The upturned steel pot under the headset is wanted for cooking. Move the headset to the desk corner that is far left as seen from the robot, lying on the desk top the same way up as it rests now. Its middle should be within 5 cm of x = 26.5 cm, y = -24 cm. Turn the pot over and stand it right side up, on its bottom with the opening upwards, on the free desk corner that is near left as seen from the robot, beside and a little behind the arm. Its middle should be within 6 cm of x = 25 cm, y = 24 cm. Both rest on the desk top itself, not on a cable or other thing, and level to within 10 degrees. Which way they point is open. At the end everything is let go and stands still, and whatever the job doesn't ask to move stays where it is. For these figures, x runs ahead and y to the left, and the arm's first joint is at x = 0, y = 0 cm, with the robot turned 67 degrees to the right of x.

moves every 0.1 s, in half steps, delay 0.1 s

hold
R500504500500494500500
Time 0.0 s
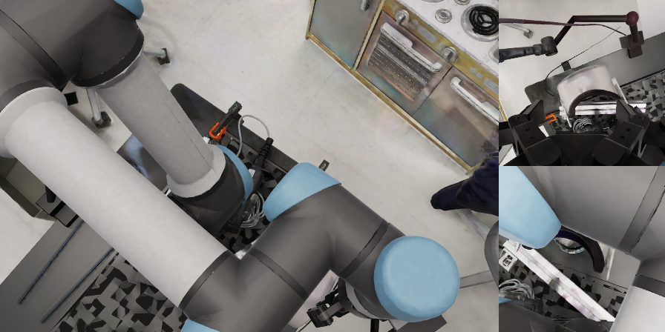C571 R532684259497600501416498446085

R500510500500488498500
R498516502500480498500
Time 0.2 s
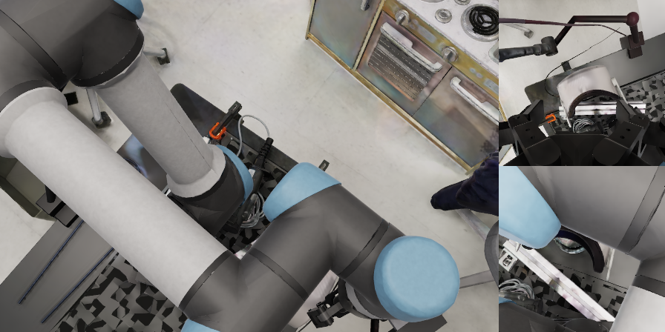C571 R532684259497600501417498445085

R496520502500476498500
R496526504498470498500
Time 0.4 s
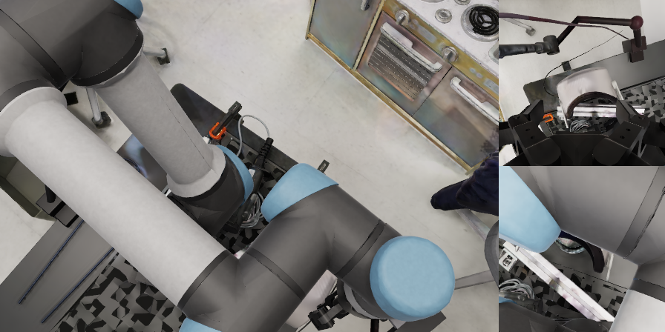C571 R532686259498600501420499439085

R496530504498466498500
R494534504498460496500
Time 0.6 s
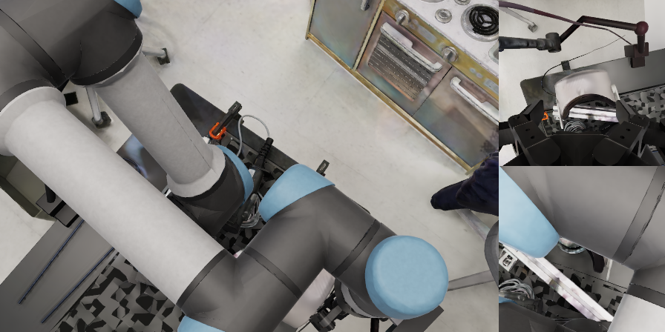C571 R532688260499600500427499432085

R492536504498456496500
R492540504498452496500
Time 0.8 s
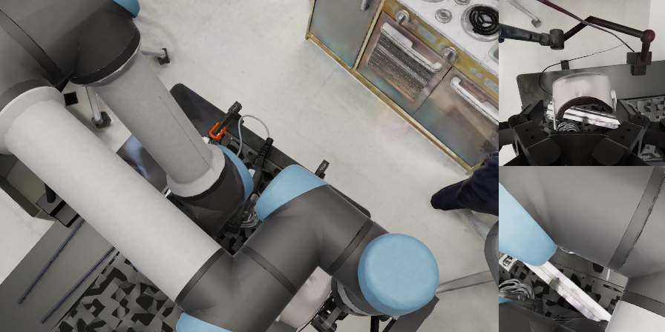C571 R531691260500600499436499423085

R492542506496450498500
R492544506496448498500
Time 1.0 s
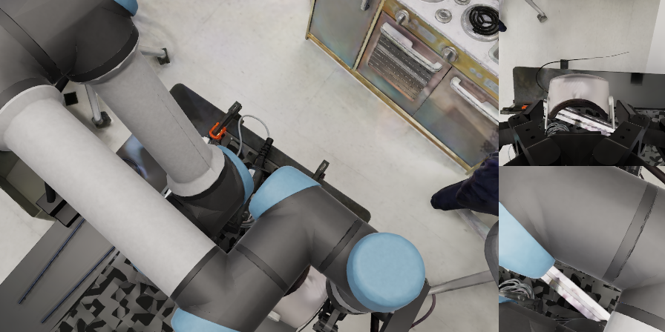C571 R530695260502600498452499412085

R492546508496444498500
R490548508496442496500
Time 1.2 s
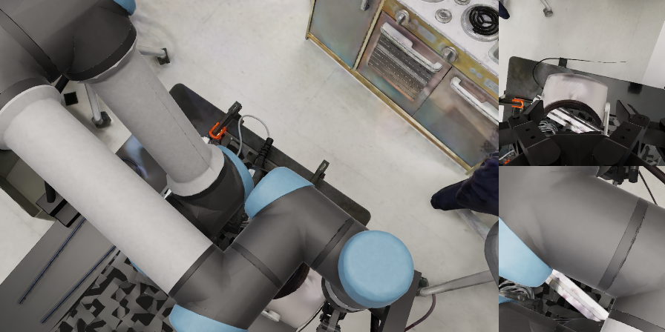C571 R530699261503600497468498405085

R490548508494442496500
R488548507494442498500
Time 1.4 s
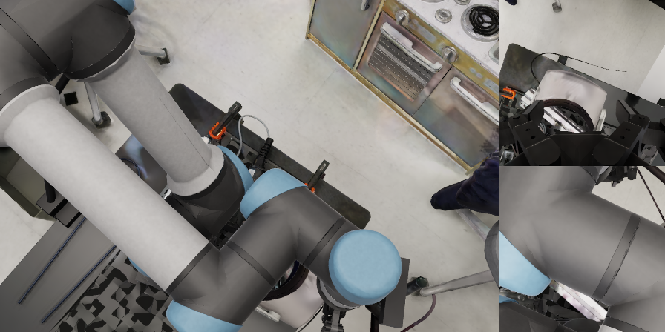C571 R529703261506600496487497401085

R490548510494442500500
R488550509494442500500
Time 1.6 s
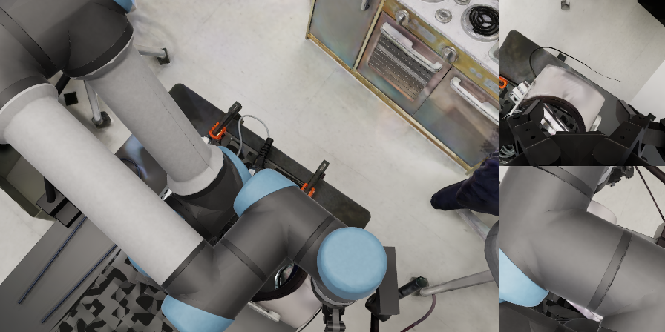C571 R528707262507600495506495400085

R488548509492442498500
R488548509492442498500
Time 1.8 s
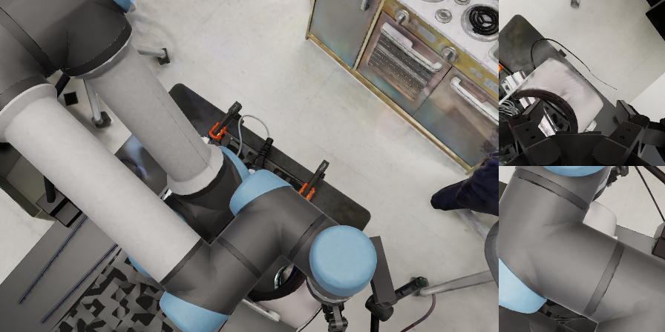C571 R528710262508600494519493402085

R487544511492444498500
R487544511492448500500
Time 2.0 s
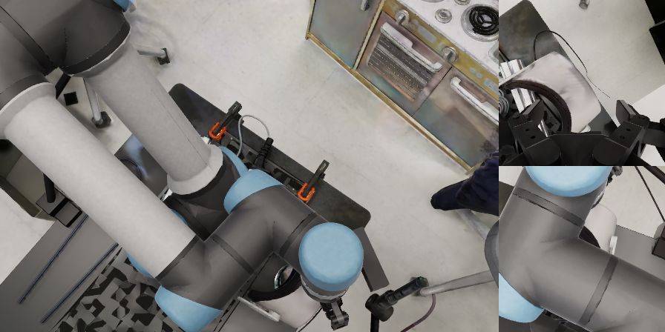C571 R526715263511599493541489410085

R488540509492452500500
R488540509492454500500
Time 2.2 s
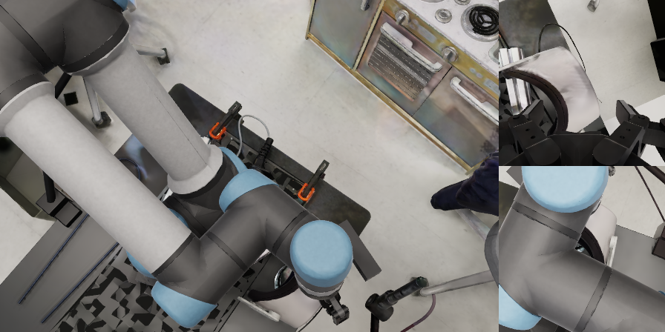C571 R526718264512599492552487415085

R488536509492458500500
R490532510492462502500
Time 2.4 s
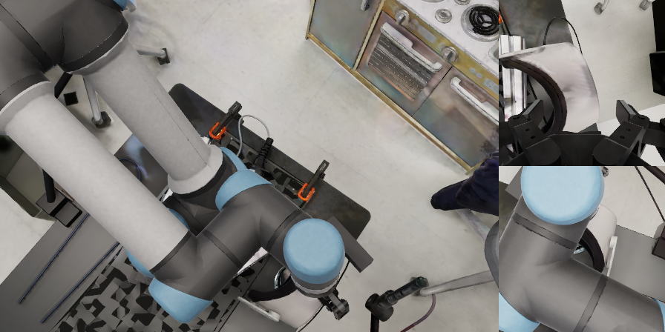C571 R524722265514599491566484427085

R492528508494466502500
R492524508496472502500
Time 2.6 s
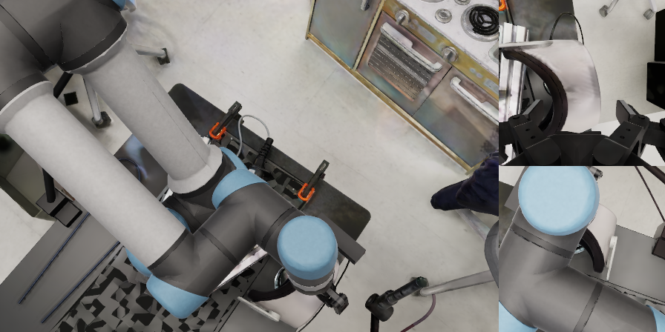C571 R524724265514599490572483433085

R492522508496478500500
R494516506496484500500
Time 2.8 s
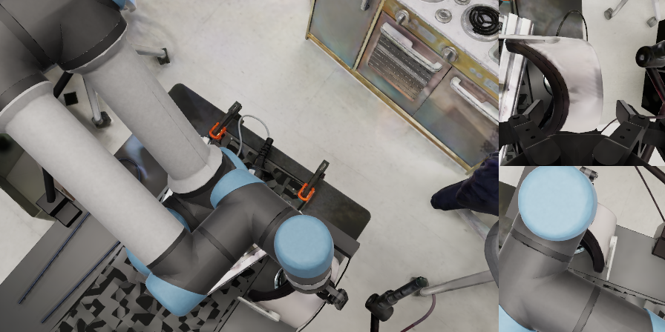C571 R523726266515598490579482441085

R496512504498490500500
R496506504
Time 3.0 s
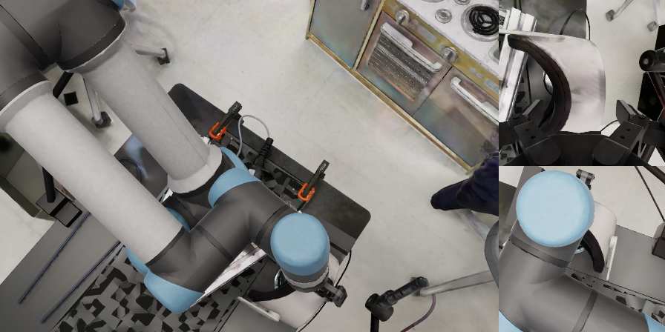C571 R523727266515598489581481444085

R496506502
R498504502
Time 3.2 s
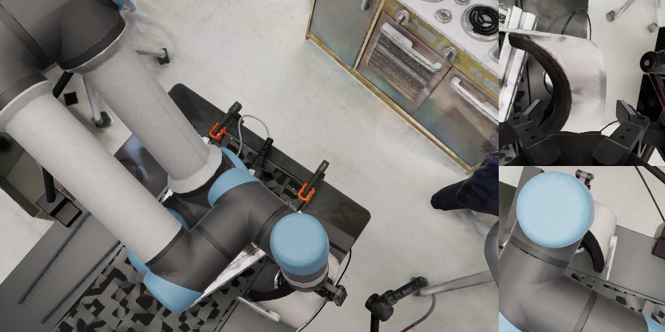C571 R523727266516598489581481445085

R498506502
R498504504
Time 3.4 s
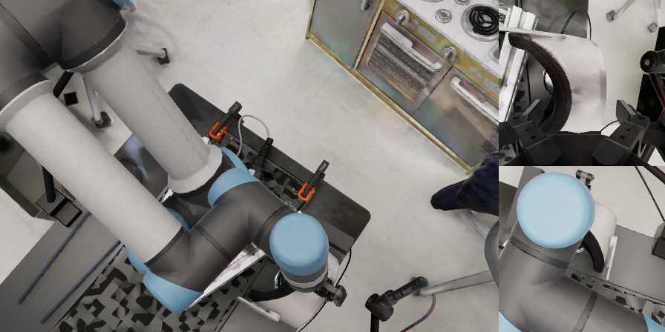C571 R523727266515598489581481445085

hold
hold
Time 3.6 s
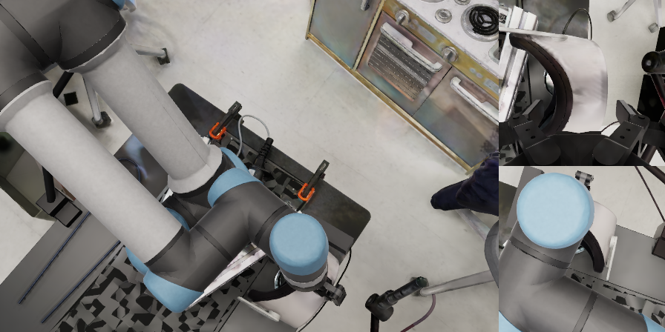C571 R523727266515598490581482444085

hold
R506506502
R510514504
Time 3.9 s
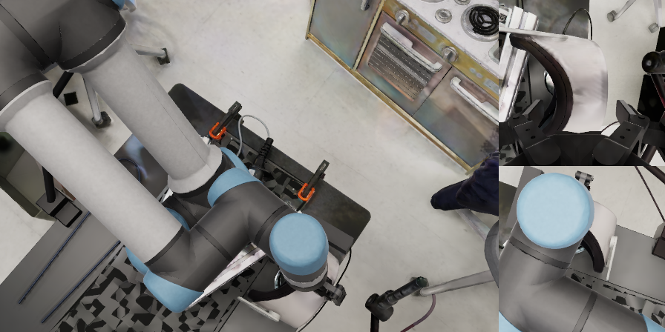C571 R523728266515598490581482444085

R510520502
R504520500
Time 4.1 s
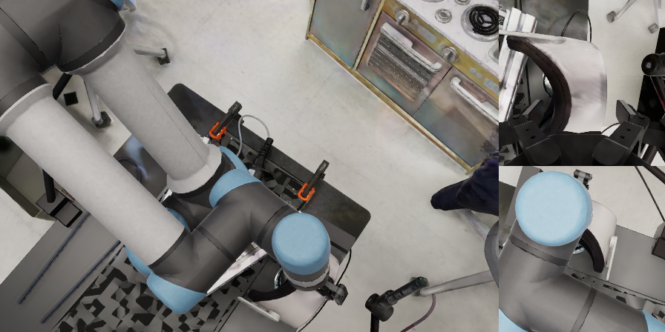C571 R524729267515598490581481444085

R502524498
R504528498
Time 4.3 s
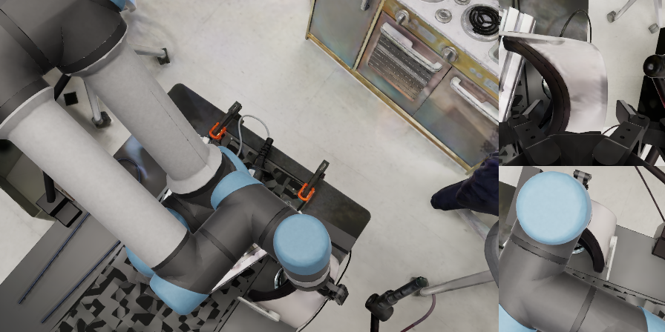C571 R524731267515598490581481444085

R504524498
R502524498
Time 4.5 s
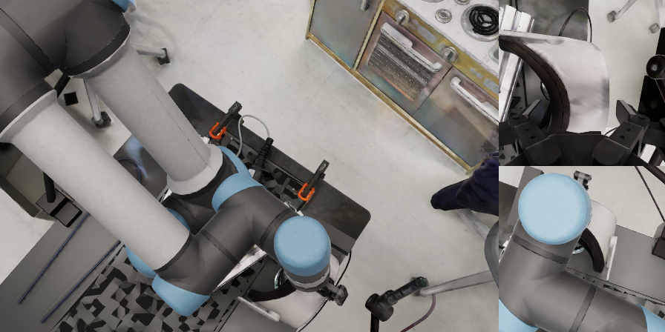C571 R525734266515598490581482444085

R502526498
R502526498
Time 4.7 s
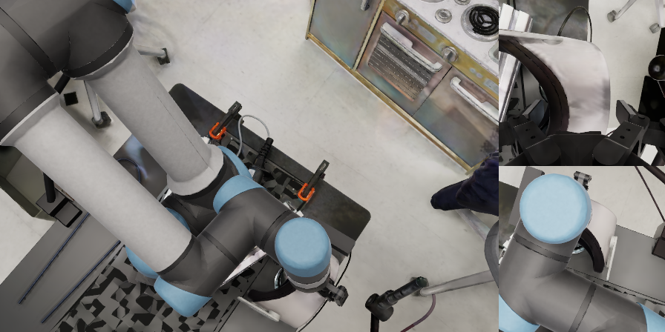C571 R525736266515598490581481444085

R502522496
R502520496
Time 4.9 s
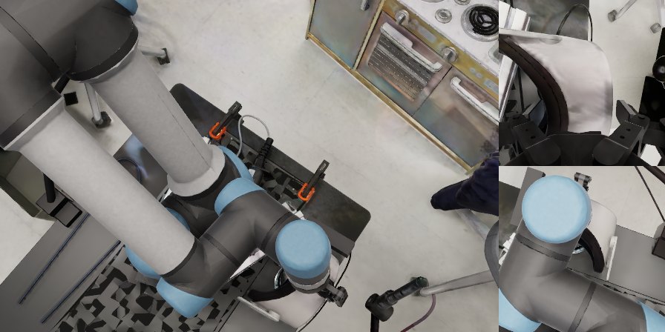C571 R525737266515598490581481444085

R502518498
R502516500
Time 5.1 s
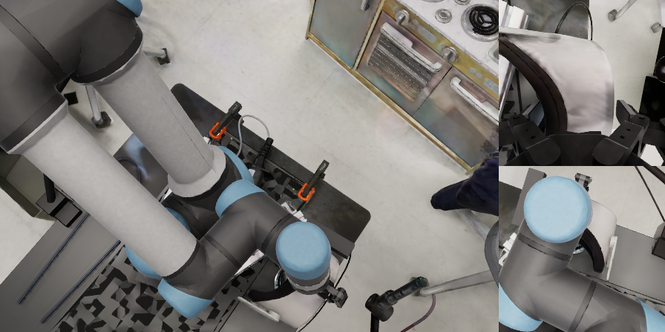C571 R526739266515598490581482444085

R500516498
R500514498
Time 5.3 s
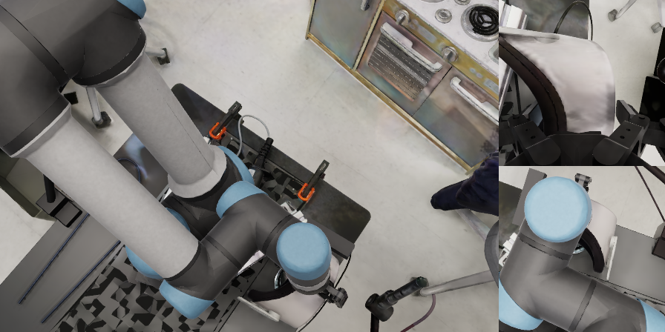C571 R526740266515598490581481444085

R500510498
R500504500500498502460
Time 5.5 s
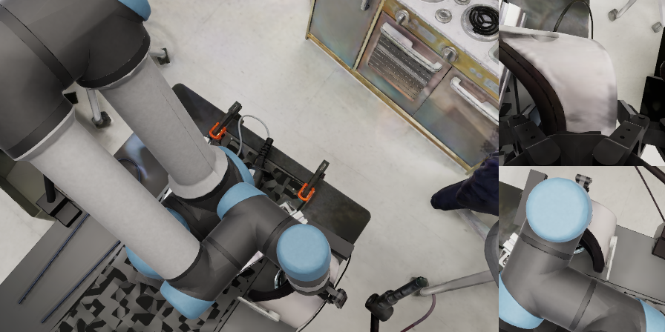C571 R526742266515598490581482444085

R500502500500498502460
R500500500500500500460
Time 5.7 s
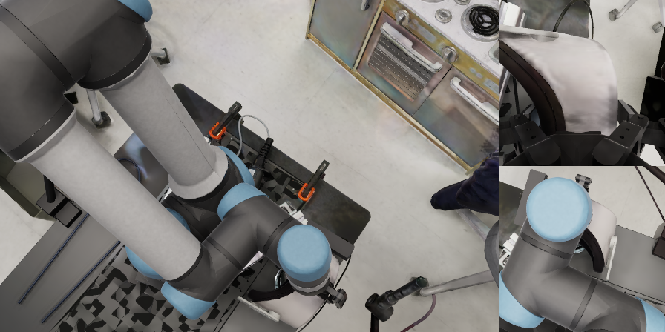C571 R526742266515598490582482445070

R500500500500500500460
R500500500500500500460
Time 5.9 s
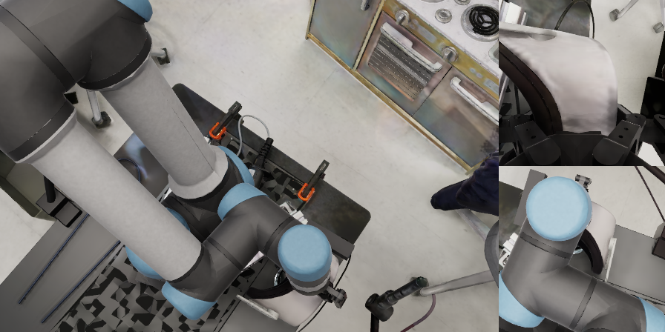C571 R526742266515598490581482445064

R500500500500500500460
R500498498500500500460
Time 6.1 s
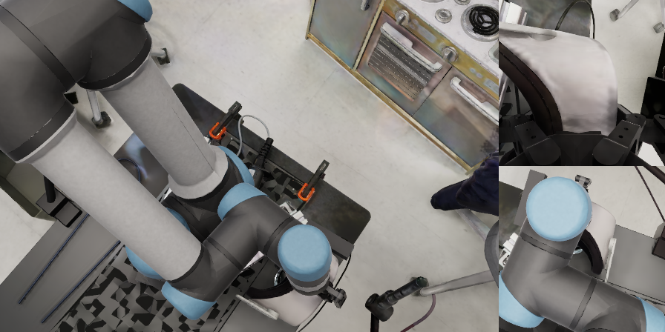C571 R526742266515598490582482445064

hold
hold
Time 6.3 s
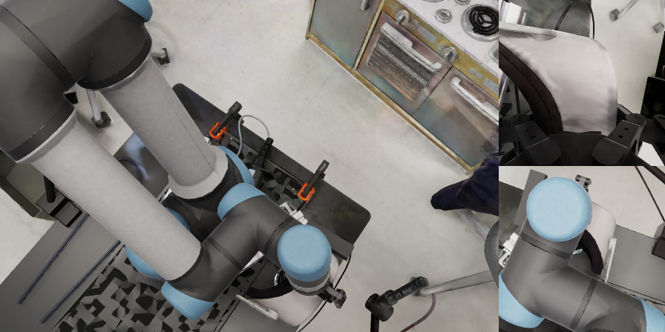C571 R526742266515598490582482445064

hold
hold
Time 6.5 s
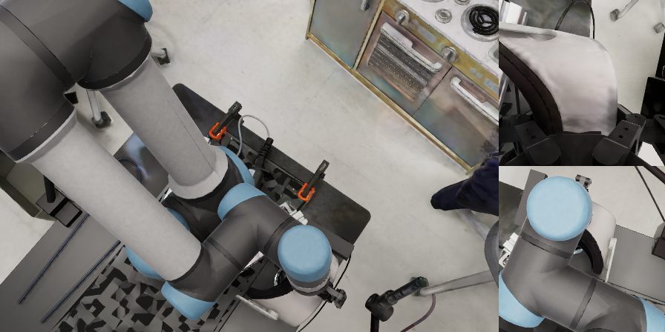C571 R526742266515598490582482445064

R500472500
R500446500
R502452498
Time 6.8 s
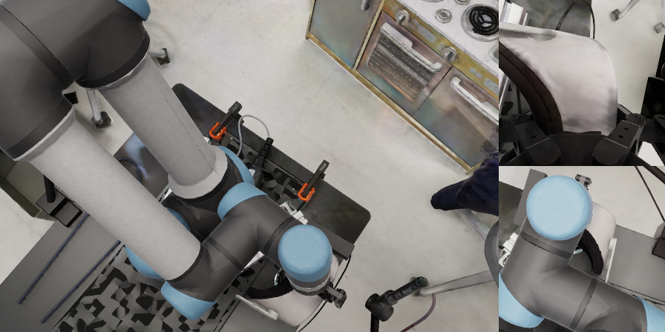C571 R526738266515598490582483445064

R502480498
hold
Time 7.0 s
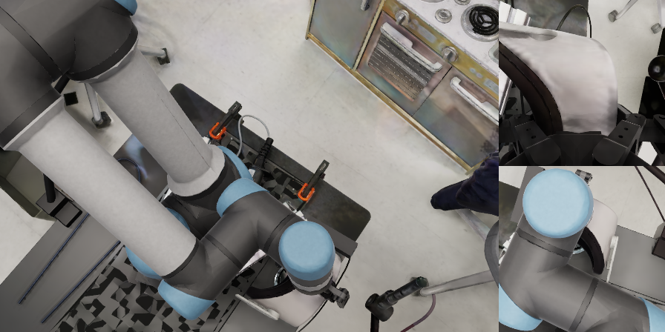C571 R526735266515598490582482445064

hold
hold
